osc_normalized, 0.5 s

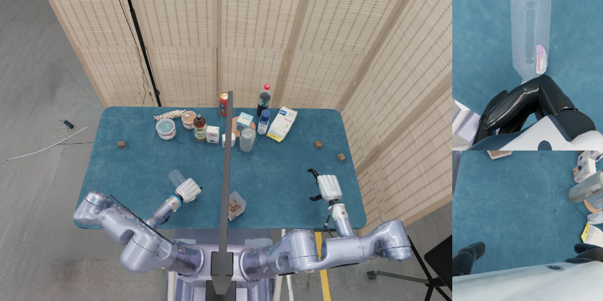R 327 -359 215, 31 53 -79, 90 11 43, 102, tips -16 72 136, -21 161 137, -27 79 86, -39 82 70, -56 79 65. L 313 165 66, 4 4 -100, 66 -75 0, 61, tips 11 89 123, 28 140 140, 30 80 88, 41 82 68, 57 79 64. Camera -136 0 1289, 50 0 -87, 4 -100 2

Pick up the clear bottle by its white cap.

[0.000, 0.000, 0.000, 0.000, 0.000, 0.000, -1.00, 0.000, 0.000, 0.000, 0.000, 0.000, 0.000, 0.000, 0.000, 0.000, 0.000, 0.000, 0.000, 0.000, 0.000, 0.000, 0.003, -0.012, -0.047, 0.000, 0.000, 0.000, -0.15, 0.000, 0.000, 0.000, 0.000, 0.000, 0.000, 0.000, 0.000, 0.000, 0.000, 0.000, 0.000, 0.000, 0.000, 0.000]
